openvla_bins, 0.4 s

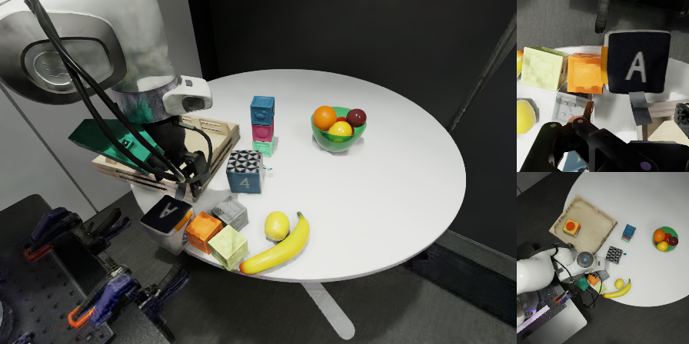R -154 29 497, 1 73 69, -88 -32 35, 88. Camera 478, -3 -73 -69

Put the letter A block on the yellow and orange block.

121 144 129 128 129 129 254
